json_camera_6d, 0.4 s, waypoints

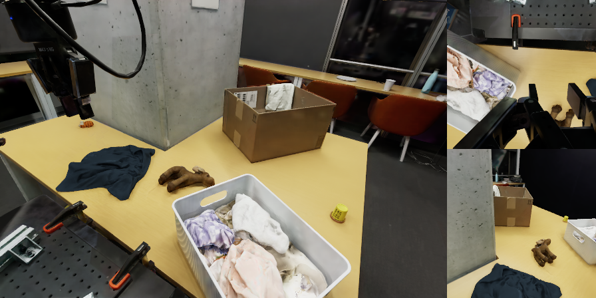R -265 -70 396, 6 88 47, -88 -18 43, 39. Camera 619, 7 -85 -53
{"arm": {"position": [-0.265, -0.070, 0.396], "rotation": [-0.466, 0.442, -0.767, -0.883, -0.176, 0.435], "gripper": 0.039}}

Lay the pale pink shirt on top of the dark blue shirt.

{"arm": {"position": [-0.138, 0.042, 0.428], "rotation": [-0.536, 0.420, -0.732, -0.844, -0.255, 0.472], "gripper": 0.040}}
